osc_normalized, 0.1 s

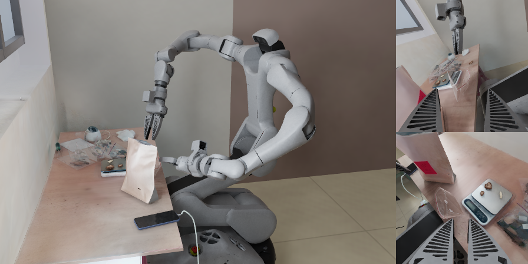R 221 -157 147, 34 39 -86, 62 -78 -11, 31. L 196 106 118, 22 -92 -32, -89 -5 -46, 103. Base. Camera 664 1619 834, -34 -88 -34, -93 36 0

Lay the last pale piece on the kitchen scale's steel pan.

[-0.015, -0.067, -0.048, -0.040, 0.039, -0.033, 0.48, 0.000, 0.000, 0.000, 0.000, 0.000, 0.000, -0.73, 0.000, 0.000, 0.000]
